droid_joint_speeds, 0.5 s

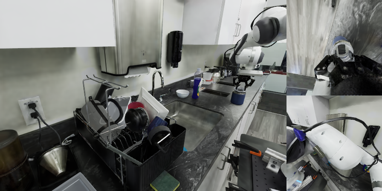R joints -54 50 -25 -80 26 132 -8, 222 -735 127, 4 -14 -99, 98 18 1, 52. Camera 257 565 464, 54 -77 -35, -82 -57 0

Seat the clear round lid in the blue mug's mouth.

[0.00, -0.03, 0.00, -0.05, -0.01, -0.03, 0.00, 0.20]
